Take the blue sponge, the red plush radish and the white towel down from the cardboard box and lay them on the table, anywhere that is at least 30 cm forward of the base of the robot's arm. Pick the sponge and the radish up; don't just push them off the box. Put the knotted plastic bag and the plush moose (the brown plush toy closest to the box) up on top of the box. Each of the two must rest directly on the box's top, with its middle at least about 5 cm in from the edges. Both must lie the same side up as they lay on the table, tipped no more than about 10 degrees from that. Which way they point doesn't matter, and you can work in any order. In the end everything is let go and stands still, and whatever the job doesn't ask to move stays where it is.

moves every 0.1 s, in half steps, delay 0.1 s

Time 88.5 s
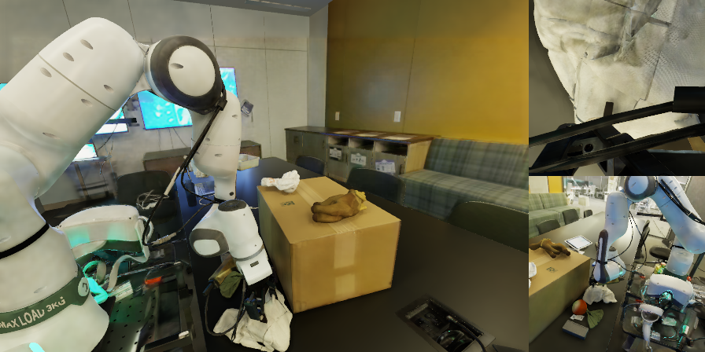C518 R496644366522597496543494590064e461484356

R499436448501462506460
R499452419498454509460
R505464401497454510460
R509472399498454509460
R515476409498454509460
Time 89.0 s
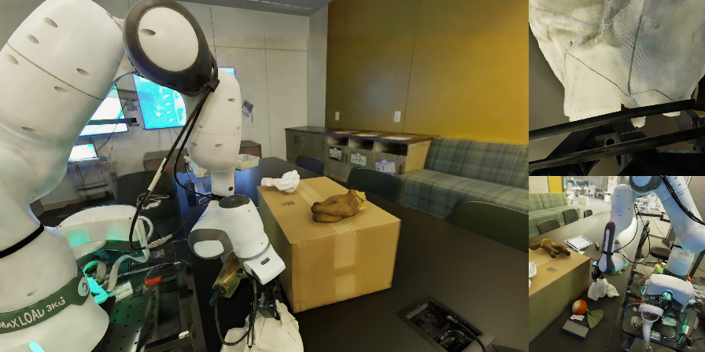C518 R502638356523597502519494598043e462478344

R518480417498454509460
R524482426497454507490
R533486434498452506490
R541494443498454506490
R539500452497456503490
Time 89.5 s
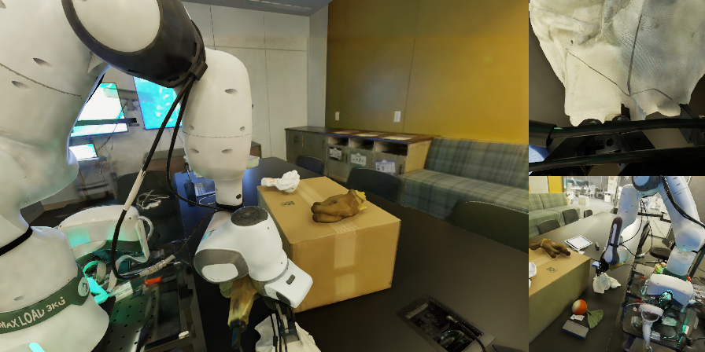C518 R512637344522597508492494599043e465477328

R530504463496464505490
R513520477498474506490
R503530490498482506490
R495536496498488506490
R493534497498490506490
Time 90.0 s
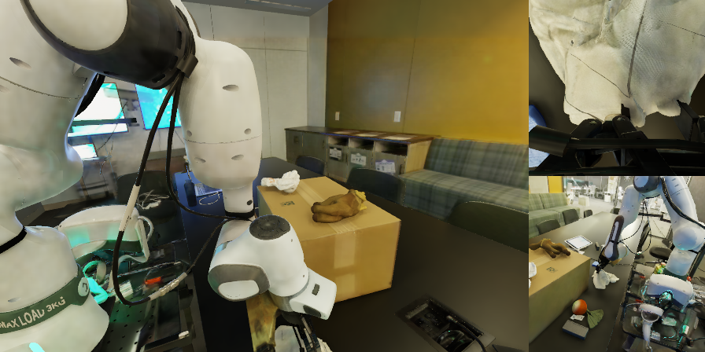C518 R519639339521597510479494598043e467479321

R491530495498490506490
R489530494498492506490
R488534493498492506490
R485538493498494506490
R484540492499494507490
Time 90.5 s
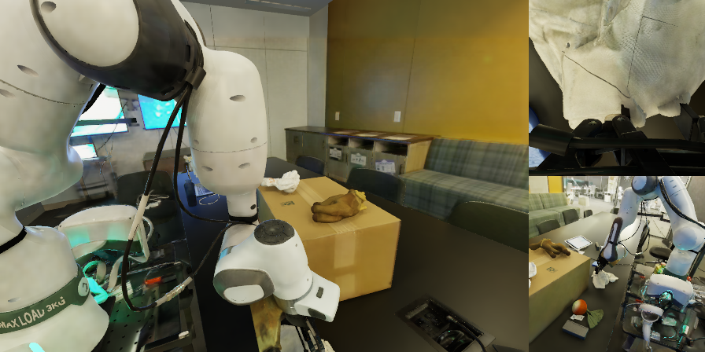C518 R521641340522597511477494597043e468482321

R481538492499494507490
R479536491498494509490
R478534492498494509490
R476534491498496509490
R476534491498496509490
R476534491498496509490
R476534491498496509490
R474534491498496509490
R474534491498494509490
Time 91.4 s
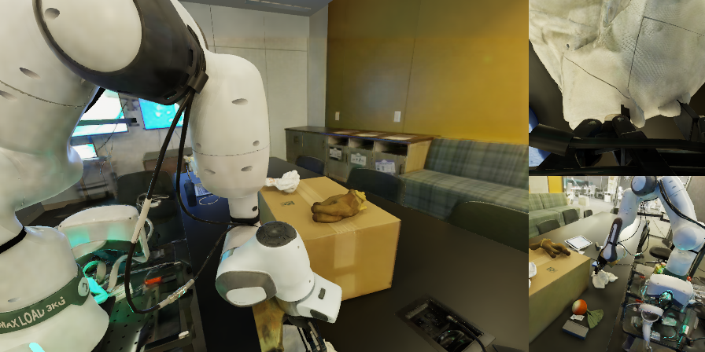C518 R522642340522597511477494597043e469482321

R474532491498494509490
R474532491498494509490
R474532491498496509490
R474532491498496509490
R500500500500500500490
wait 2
R490504497
R485506496
R485506496
